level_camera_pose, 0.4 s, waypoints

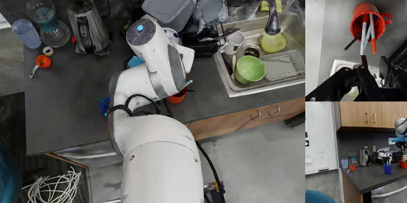R 89 716 381, 33 93 17, -45 -1 89, 28. Camera 932, 1 93 36, 100 -1 0
R522679345533593517455499589028

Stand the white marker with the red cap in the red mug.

done
